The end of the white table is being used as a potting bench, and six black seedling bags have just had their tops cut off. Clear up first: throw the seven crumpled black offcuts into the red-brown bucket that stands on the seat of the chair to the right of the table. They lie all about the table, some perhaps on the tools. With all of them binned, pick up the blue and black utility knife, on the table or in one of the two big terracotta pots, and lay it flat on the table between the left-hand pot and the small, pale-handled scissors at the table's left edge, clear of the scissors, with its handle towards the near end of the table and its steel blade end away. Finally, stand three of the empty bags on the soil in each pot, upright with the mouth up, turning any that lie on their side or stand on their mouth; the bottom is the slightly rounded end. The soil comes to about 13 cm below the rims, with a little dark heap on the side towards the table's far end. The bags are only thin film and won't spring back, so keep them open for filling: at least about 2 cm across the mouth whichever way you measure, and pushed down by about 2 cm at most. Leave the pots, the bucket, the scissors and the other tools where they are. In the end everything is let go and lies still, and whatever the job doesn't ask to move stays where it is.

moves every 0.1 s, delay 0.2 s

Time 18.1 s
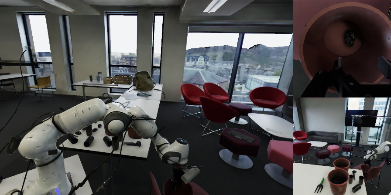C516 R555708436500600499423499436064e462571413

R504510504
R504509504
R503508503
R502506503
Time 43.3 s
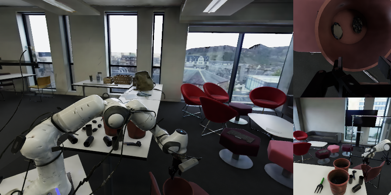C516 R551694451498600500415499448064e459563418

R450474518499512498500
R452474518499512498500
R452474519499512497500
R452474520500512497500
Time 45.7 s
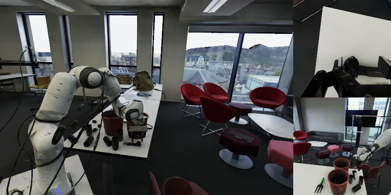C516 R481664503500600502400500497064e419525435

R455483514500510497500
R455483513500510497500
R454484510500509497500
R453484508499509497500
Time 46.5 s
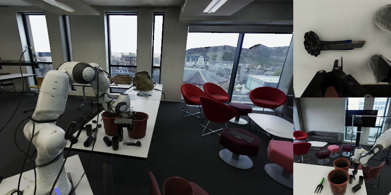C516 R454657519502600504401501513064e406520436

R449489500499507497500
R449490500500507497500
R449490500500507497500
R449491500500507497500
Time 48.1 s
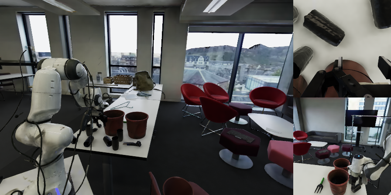C516 R399650536506600504406505533064e389518437

R462502525499506497500
R464503528499506497500
R466505532498505497500
R468506535498504497500
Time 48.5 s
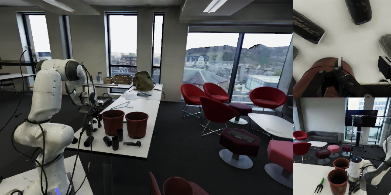C516 R387649543507600504407505537064e386520441

R471507538498504497500
R475513540497503497500
R479518542497503497500
R482522544497503497500
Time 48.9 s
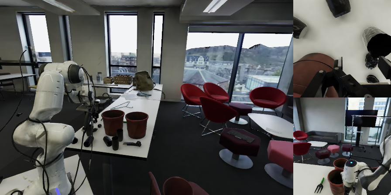C516 R377650555507600501408506539064e383527450

R488529542497502497500
R492532538497502498500
R496531532497501498500
R498527527498501498500
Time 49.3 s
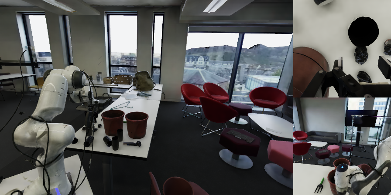C516 R373655564507600499408507539064e382536458

R498520521498501498500
R498517515
R499514510
R499513506
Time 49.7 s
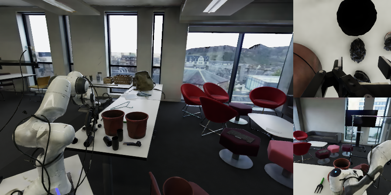C516 R373663571506600496409507540064e382545466

R500512504
R500511503
R501510502
R501510502
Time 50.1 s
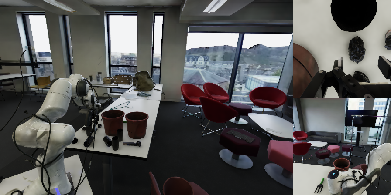C516 R373666572506600496409507540064e382548468

R501508502
R501505502501499497500
R501503502501499497500
R501501502501499497500
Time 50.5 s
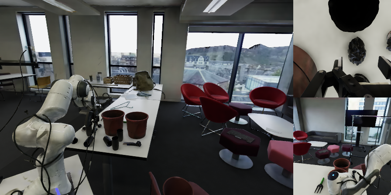C516 R373669572506600495409508540064e382550468

R500501502
hold
hold
hold
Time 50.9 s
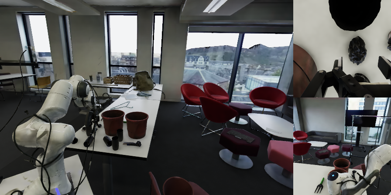C516 R373669572508600496408509539064e382550469

hold
hold
hold
hold
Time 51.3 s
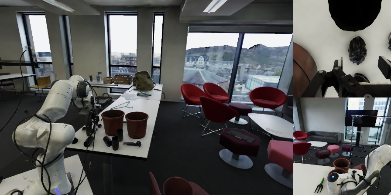C516 R373669572509599496408510539064e381551469

hold
R500513501
R501525502
R502533501
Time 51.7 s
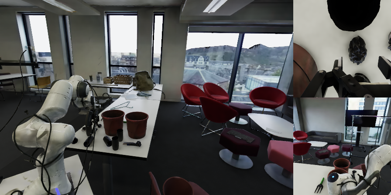C516 R373669572509599496409510539064e381552469

R503535501
R503527501
R504517501
R505510501
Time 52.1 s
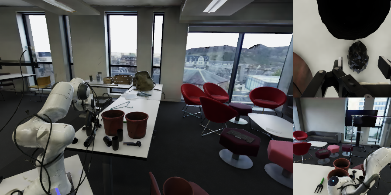C516 R373679572509600495408510539064e381555471

R505506501
R506505501
R506504501
R506501501501500500460
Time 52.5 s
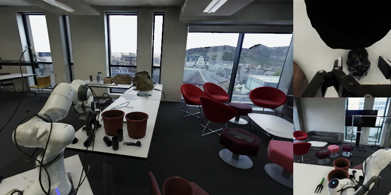C516 R372682571508600495408510539064e381557472

R506498501501500500460
R505497501501500500460
R506498499500500500460
R506499497500500500460
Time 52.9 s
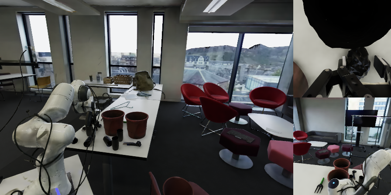C516 R372682572508600496408509539040e381557472

R506499497500500500463
R509479498502502496463
R511459498505504493463
R518452495509507488490
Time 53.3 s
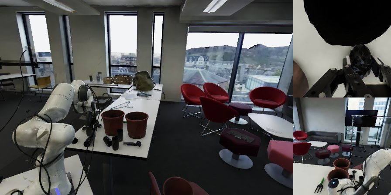C516 R373681573509600496409509540037e381556471

R522453487513510484490
R525460472512510484490
R526467459511510485490
R526470452509509488490
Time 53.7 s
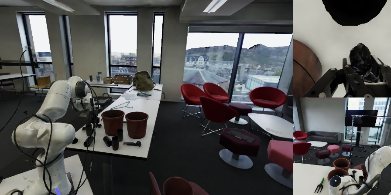C516 R378670575522597506414516548037e378548467

R525472446507506493490
R522472442504503497490
R520473440
R521475438501500502490
